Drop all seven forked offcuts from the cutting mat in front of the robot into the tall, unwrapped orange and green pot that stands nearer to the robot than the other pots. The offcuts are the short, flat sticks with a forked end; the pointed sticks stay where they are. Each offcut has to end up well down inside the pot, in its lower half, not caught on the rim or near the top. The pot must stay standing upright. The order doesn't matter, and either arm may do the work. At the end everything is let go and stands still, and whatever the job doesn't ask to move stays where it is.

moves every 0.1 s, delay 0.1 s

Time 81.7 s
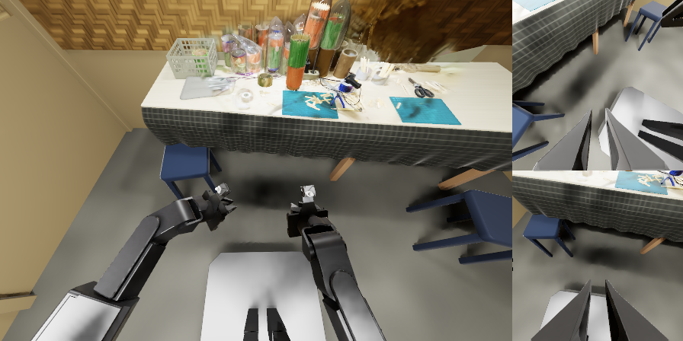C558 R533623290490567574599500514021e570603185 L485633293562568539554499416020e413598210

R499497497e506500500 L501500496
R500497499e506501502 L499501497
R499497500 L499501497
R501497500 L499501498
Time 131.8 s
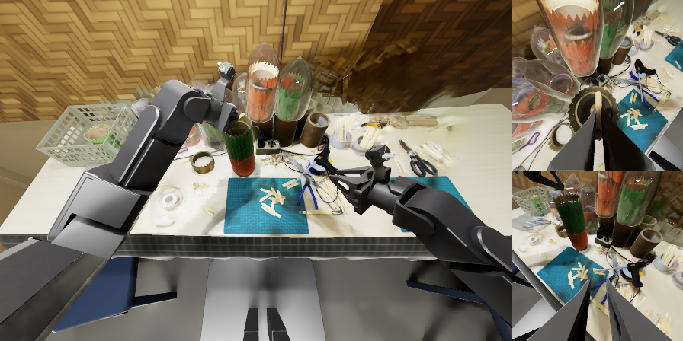C559 R547595305451553569581500558024e628576219 L483586347546571553576499435007e409586271

L493503502
L493503502
L493503502
L496502501
hold
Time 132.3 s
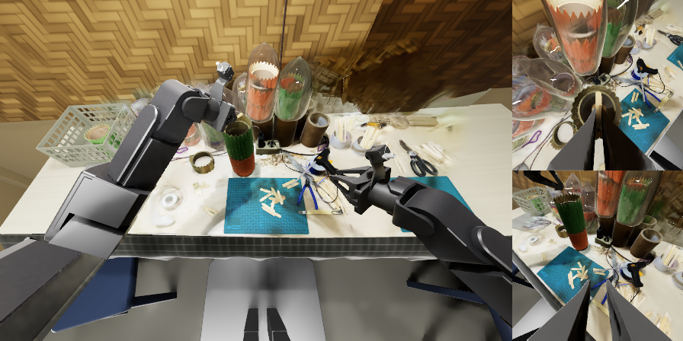C559 R547595305451553569581500558024e628576219 L481586347545571554577499436007e409585271

hold
hold
L499500500500500500536
L500500500500500500536
L500500500500500500528
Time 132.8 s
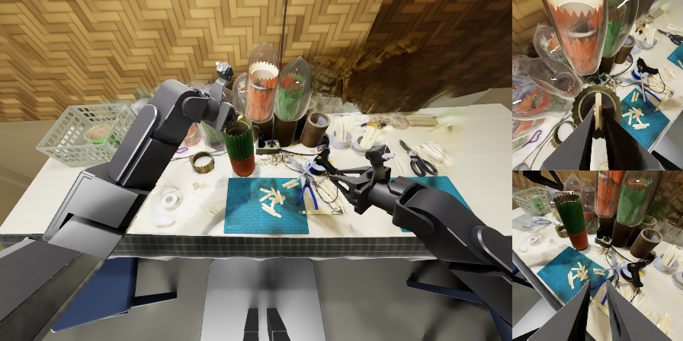C559 R547595305451553569581500558024e628576219 L481586347545571554577499436014e408585271

L500500500500500500508
hold
hold
hold
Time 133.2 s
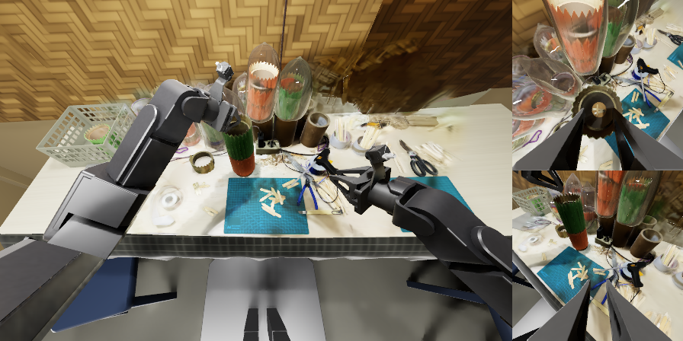C559 R547595305451553569581500558024e628576219 L481586347545571554577499436042e408585271

L512496495501502499500
L523492489501504499500
L534492483502506498500
L543490479504507496500e514504508
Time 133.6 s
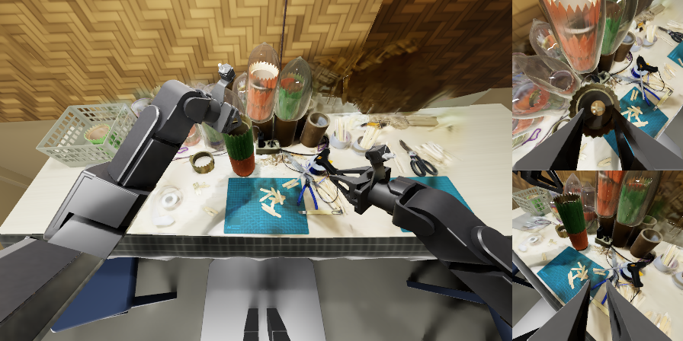C559 R547595305451553569581500558024e628576219 L482587346544573552577499436042e409585271

L544493476503507496500e514504508
L538503476503508498500
L535509478504508496500
L533517475502507496500
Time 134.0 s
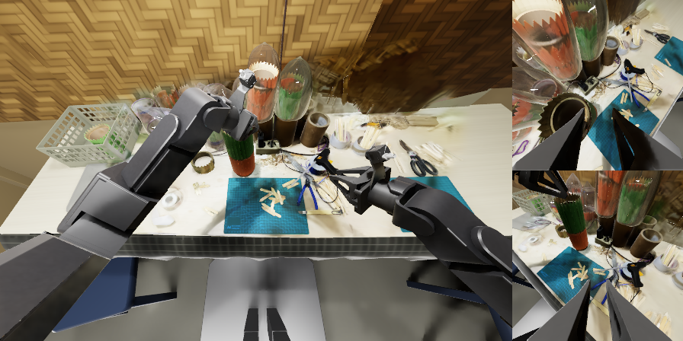C559 R547595305451553569581500558024e628576219 L496586340550569552572500430042e413586273

L526528475500506497500
L524530477501507497500
L519532481501506498500
L515537484499506498500
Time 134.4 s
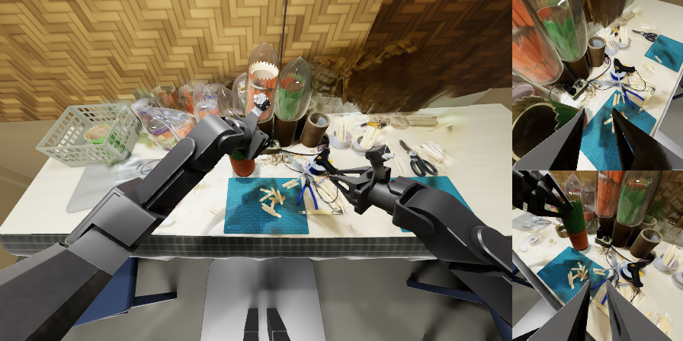C559 R547595305451553569581500558024e628576219 L503594333556566550566500425042e415590269

L511541486499505498500
L507542488499504499500
L508543487499504500500
L506544490499504500500
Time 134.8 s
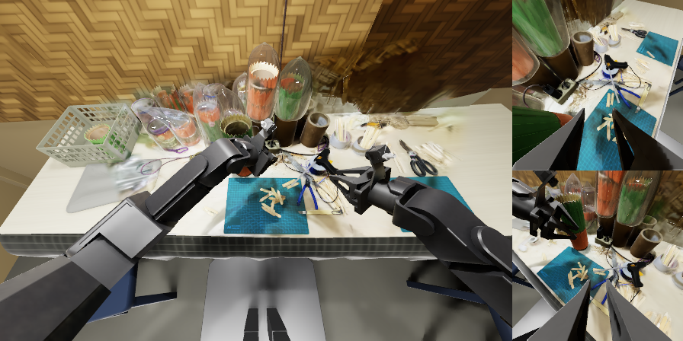C559 R547595305451553569581500558024e628576219 L510607328564561546559499419042e415594263

L506544490499505500500
L507545491499504501500
L509544492499504500500
L513543491499504500500
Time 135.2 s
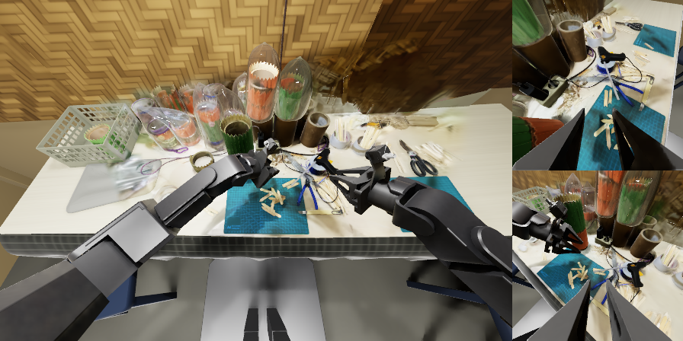C559 R547595305451553569581500558024e628576219 L513621326568559543553500415042e416595261

L516542493499504500500
L524539492499505498500
L527536493499506498500
L524533497499505499500
